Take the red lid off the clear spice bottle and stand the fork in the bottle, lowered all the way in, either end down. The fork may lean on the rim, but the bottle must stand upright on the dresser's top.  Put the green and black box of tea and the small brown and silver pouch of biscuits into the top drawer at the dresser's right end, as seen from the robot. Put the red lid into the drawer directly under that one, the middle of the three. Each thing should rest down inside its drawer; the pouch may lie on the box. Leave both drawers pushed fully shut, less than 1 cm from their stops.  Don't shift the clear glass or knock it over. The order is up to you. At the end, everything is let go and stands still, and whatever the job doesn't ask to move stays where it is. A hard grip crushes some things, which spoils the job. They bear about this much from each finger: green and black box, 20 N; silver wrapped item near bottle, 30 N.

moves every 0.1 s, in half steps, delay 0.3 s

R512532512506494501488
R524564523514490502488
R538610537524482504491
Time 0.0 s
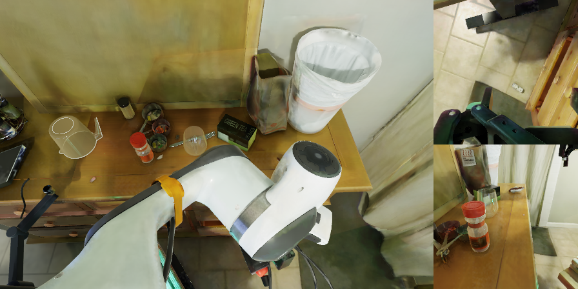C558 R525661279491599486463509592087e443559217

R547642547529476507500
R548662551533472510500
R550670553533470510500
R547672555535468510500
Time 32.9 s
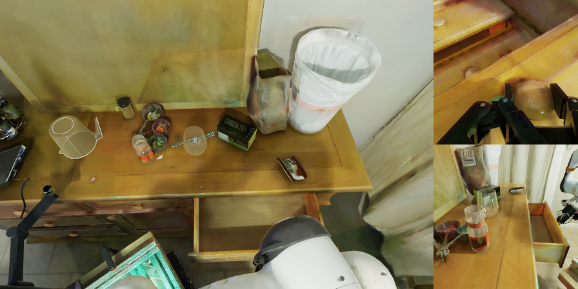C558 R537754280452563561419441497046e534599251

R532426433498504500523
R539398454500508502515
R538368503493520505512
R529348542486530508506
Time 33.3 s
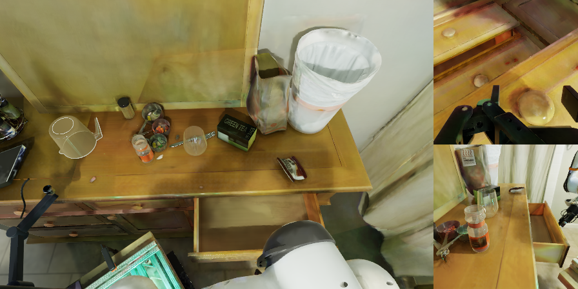C558 R542754268454566559418443500075e534597249

R517330578480542511500
R505322598476548512500
R497326611470556511500
R490330616468560511500
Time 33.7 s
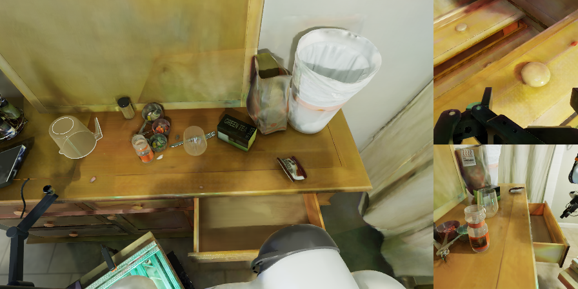C558 R551741268460568561419442511087e528588246

R481340622466566510500
R474348625466568510500
R462364634466570510500
R455380630468568511500
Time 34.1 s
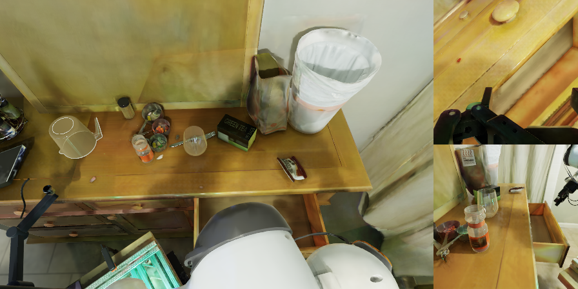C558 R556719285472576559429442540087e509570247

R456416590476550508500
R455434583476546508500
R465458551483536507500
R465460561478538508500
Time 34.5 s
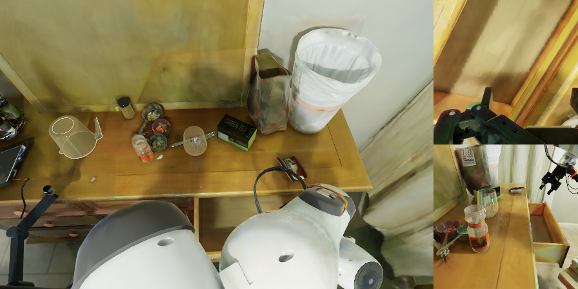C558 R555700307487584552450449570087e489560245

R466468555483532507500
R461464574481536507500
R465468571485532505500
R463468585483536507500
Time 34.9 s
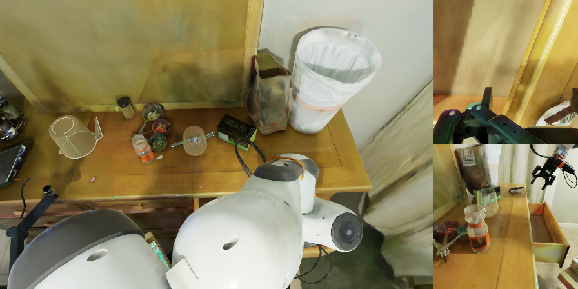C558 R551693318493589545467455583087e482558244

R467472573485530505500
R462472587481534505500
R468480576485530505500
R461480595481536507500
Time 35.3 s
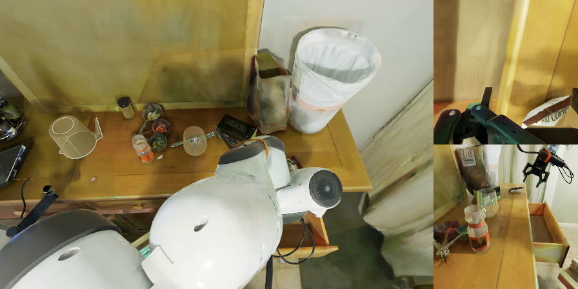C558 R547688329498593538482463591087e480557245

R468488578484530507500
R456486598478536510500
R465492575482528509500
R456484598476536510500
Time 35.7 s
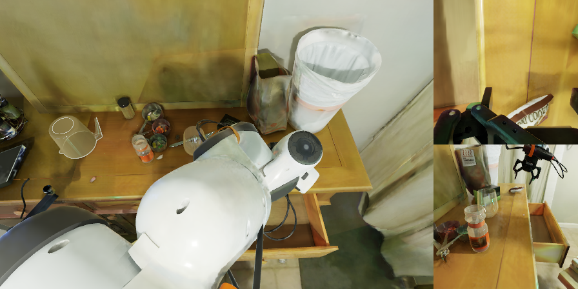C558 R542684341502595531497469595087e479558247

R445480618472544511500
R435472641467550513500
R424468653468552511500
R423468653468552511500
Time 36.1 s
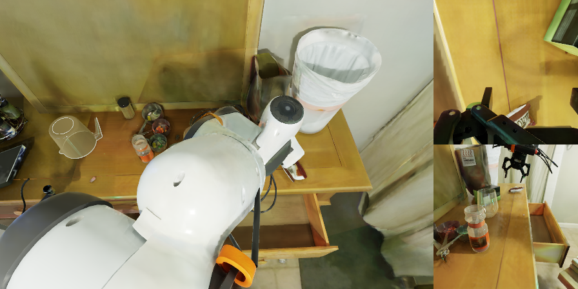C558 R536680354503597523514477596087e480560253

R433476626470544507500
R445484604475536506500
R471496564481524503500
R490502533486514502500
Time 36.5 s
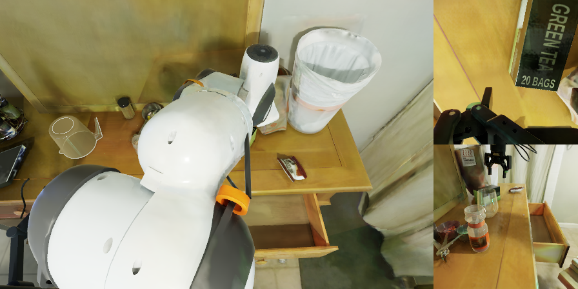C558 R524673375501600510538490592087e482565265

R502506511490508500500
R502504498490504500500
R501502494492504499500
R499502492492502499500
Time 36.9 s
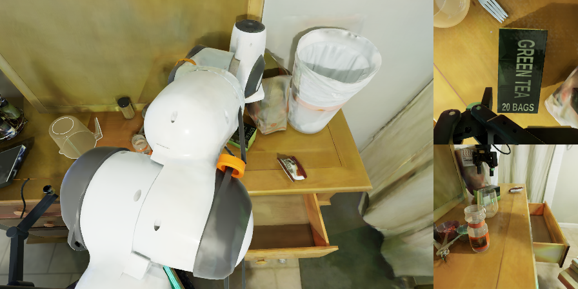C558 R518672386500600504549497587087e483570274

R499502494494502499500
R497502495
R496502497
hold
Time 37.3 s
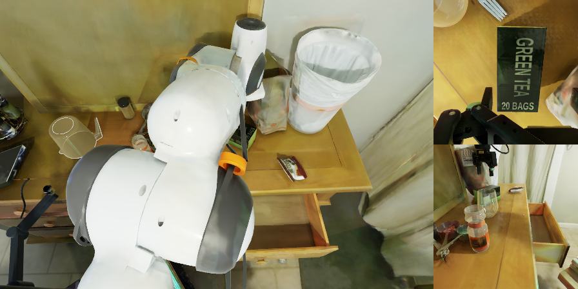C558 R519672386500600501550499587087e483571275

hold
hold
hold
hold
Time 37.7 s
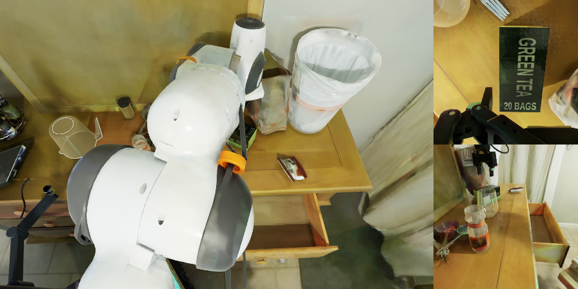C558 R518672385500600500550500586087e483572276

R498524498
R496550497
R496576497
R496594499502502500500
R496598499
R496596501
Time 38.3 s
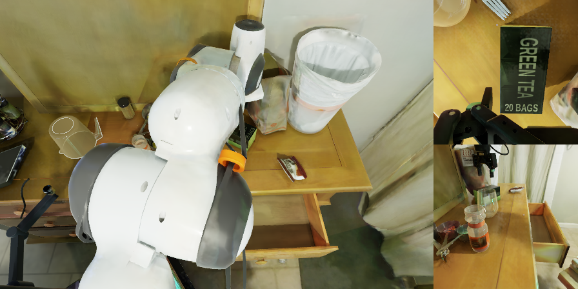C558 R518675385500600499550501586087e483573277

R496576501
R496558501
R496534499
R498516500506502499500
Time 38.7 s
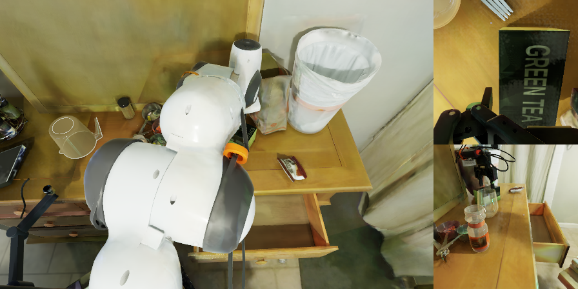C558 R518689385499600498551502586087e484576281

R498504498506502499500
R496502497
R497502495504502499481
R497502495504502499481
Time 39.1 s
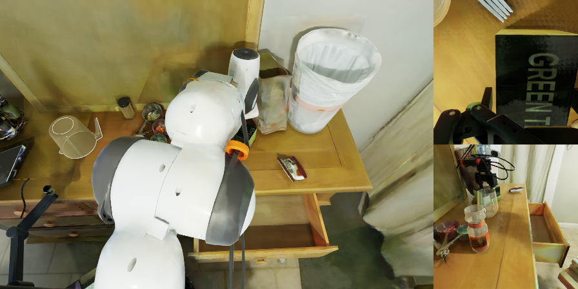C558 R518695385499600498551502586087e485579283

R495500493504500499485
R497498493502500500494
R497496493
R497496493
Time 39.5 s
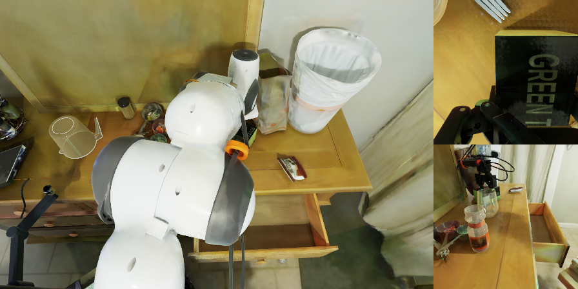C558 R518695386500600499552501586072e485578283

R498496498
R498496500
R500496502
hold
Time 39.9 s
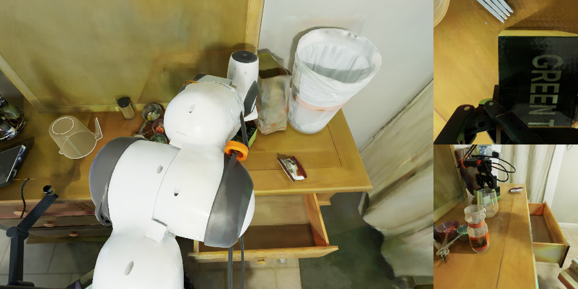C558 R518695385500600499552500586069e485578283

hold
hold
hold
hold
